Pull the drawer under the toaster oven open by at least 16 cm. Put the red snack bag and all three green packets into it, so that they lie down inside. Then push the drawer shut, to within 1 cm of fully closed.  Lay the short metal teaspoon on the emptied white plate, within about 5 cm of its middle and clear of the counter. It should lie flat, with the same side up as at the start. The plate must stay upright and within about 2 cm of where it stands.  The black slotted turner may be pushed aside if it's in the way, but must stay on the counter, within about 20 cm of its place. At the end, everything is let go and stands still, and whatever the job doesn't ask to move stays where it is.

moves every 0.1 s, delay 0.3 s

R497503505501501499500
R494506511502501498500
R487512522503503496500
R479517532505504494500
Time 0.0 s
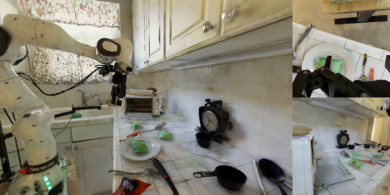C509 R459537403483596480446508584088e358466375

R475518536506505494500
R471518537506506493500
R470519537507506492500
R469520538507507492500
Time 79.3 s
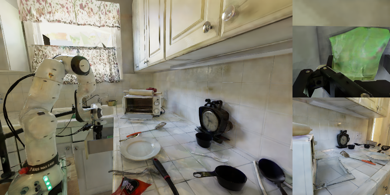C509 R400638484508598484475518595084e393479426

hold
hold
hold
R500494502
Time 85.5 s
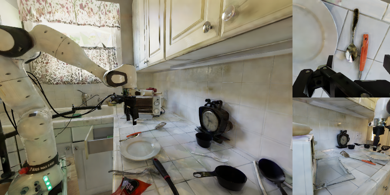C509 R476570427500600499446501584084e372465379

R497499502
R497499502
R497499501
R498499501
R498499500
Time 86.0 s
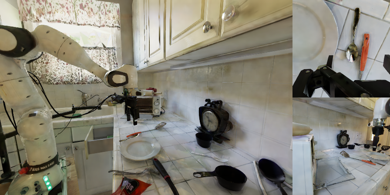C509 R476570428500600499445501584084e373465380

R498499501
R498499501
R497499501
R498500500
R498500500
R498501500
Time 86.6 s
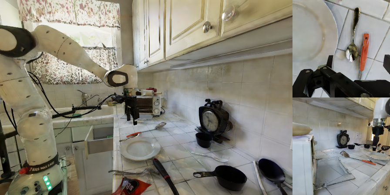C509 R476570428500600500446500584084e373465380

R498501500
hold
hold
hold
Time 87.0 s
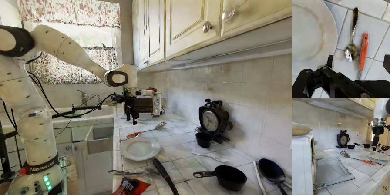C509 R476570428500600500446500584084e373465379

hold
hold
R499507499500501500460
R497513497500502500460
R494526494500505500460
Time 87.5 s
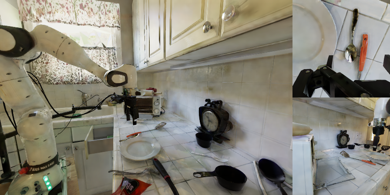C509 R475570428500600500446500584083e372465379

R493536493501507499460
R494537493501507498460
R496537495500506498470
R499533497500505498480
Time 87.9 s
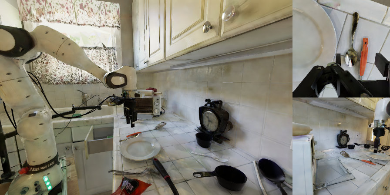C509 R473576426498600500449499586045e372465379

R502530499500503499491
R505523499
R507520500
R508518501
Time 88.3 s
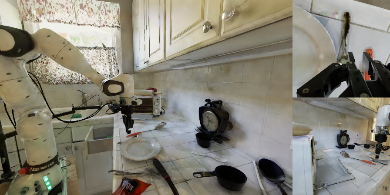C509 R470585425499600500452499588020e373465380

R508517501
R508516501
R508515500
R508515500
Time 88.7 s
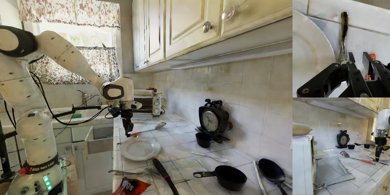C509 R470589425499600500452499588021e375465381

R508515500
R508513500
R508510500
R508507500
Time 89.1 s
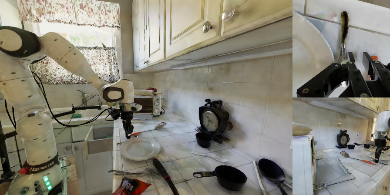C509 R470591425499600500452499588021e377465382

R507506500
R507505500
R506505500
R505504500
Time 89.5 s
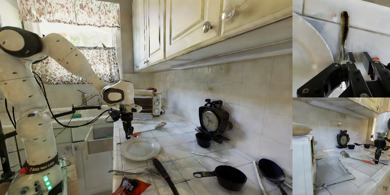C509 R470592425499600500453499588021e378465383

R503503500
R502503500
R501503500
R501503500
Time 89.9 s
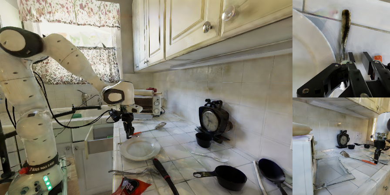C509 R471593425500600500453500588021e378465383

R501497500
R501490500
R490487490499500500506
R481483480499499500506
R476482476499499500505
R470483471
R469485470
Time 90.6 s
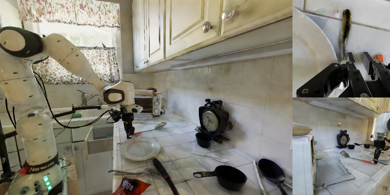C509 R471592423500600501454499589027e376465382

R470487472
R473489475
R478490480
R483494485
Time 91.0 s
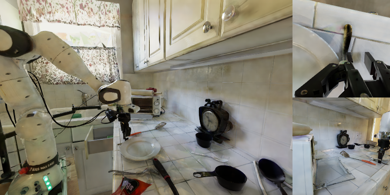C509 R466591418499600501455499589027e371465378

R487498488
R490500489
R492502490
R495501490
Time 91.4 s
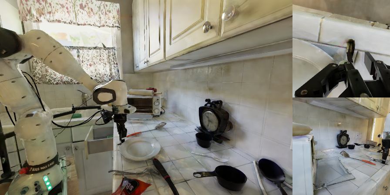C509 R461591415499600502455498589027e367465375

R496502491
R496505491
R495505491
R495505491
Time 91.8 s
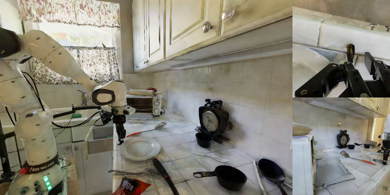C509 R461592415499600502455498589027e366465375

R495505491
R494505491
R494505491
R494505491
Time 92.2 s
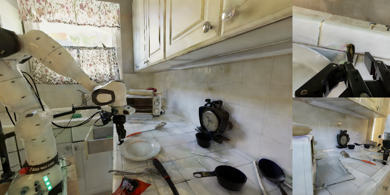C509 R461592415499600502455498589027e366465375

R494505491
R494505491
R497501495
R500496500
R500493500
R500490500
R498490496
R496490492
R494491489
R492491486
R492491485
R492492487
R492493489
R492495490
R493497491
R493498491
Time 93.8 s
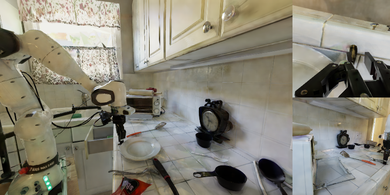C509 R461592413499600502455498589027e366466375

R493500491
R493502491
R493504491
R493504491
R493504491
R493504491
R493504491
R493504491
R493504491
R493504491
R493504491
R495499494
R497494496
R496490495
R495486493
R494486492
R492486491
R492487491
R493489491498498500500
R493490491498498500500
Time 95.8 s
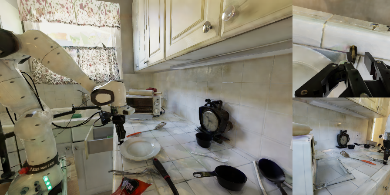C509 R461591413500600502455498589027e365466374

R493491491498498500500
R495492492
R496494495
R497497497
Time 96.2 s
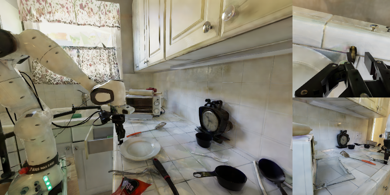C509 R460590412499600501454499589027e363466373

R498500499
hold
R500502501
R501502501
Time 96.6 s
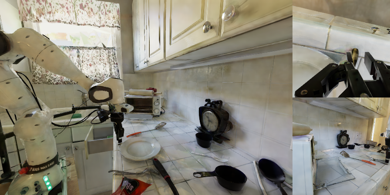C509 R459588411500600501453499588027e361466372

R502501501
R502501501
R502501501
R502501501
R502501501
R502501501
R502501501
R502501501
R502501501
R502500501
R503499501
R503499501
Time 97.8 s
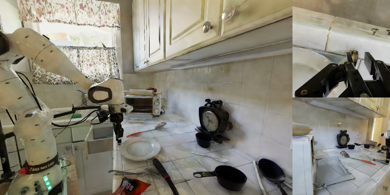C509 R459589411499600500453499588027e361466372

R502499501
hold
hold
hold
